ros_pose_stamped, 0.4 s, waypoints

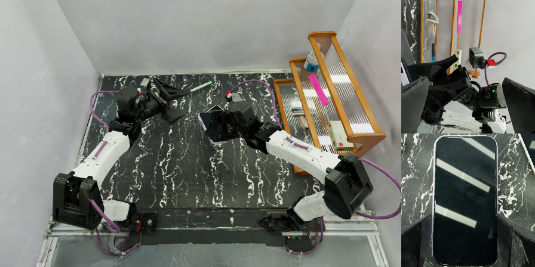R 299 -22 173, 61 52 -59, 32 -85 -41, 75. L 340 91 296, 60 -78 -17, 11 -13 99, 91. Camera -183 15 958, 51 3 -86, 0 -100 -3
right_pose: {position: {x: 0.2994, y: -0.0217, z: 0.1727}, orientation: {x: -0.889, y: -0.074, z: -0.367, w: 0.262}}
right_gripper: {position: 0.0749}
left_pose: {position: {x: 0.3402, y: 0.0912, z: 0.2963}, orientation: {x: 0.723, y: 0.250, z: 0.203, w: 0.612}}
left_gripper: {position: 0.0912}

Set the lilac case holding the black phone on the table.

right_pose: {position: {x: 0.2784, y: 0.0116, z: 0.1397}, orientation: {x: -0.871, y: -0.092, z: -0.439, w: 0.201}}
right_gripper: {position: 0.0340}
left_pose: {position: {x: 0.3395, y: 0.1175, z: 0.2476}, orientation: {x: 0.823, y: 0.262, z: 0.125, w: 0.489}}
